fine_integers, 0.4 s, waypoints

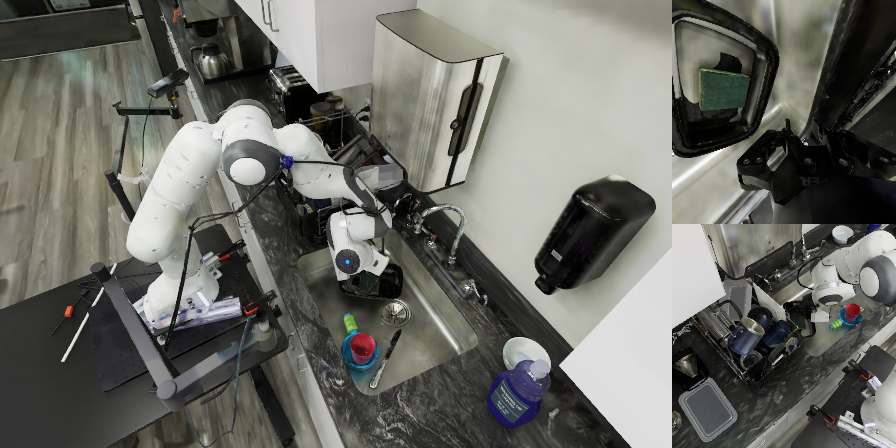R 591 -121 158, 62 47 -63, 16 71 69, 43. Camera 8 -813 1172, 37 59 -71, 85 -53 0
59057,-12119,15803,5286,23580,8785,4262

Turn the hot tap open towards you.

66948,-16249,19580,10785,18289,10956,4197
